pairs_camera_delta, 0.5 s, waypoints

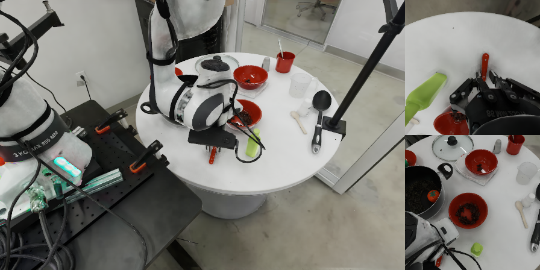R 40 51 744, 3 65 76, -98 -14 16, 30. Camera 614, -4 -66 -75

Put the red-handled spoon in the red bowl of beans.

position x=+3 y=+1 z=+6 rotation rx=-0.5 ry=+1.2 rz=+0.5 grip=-2
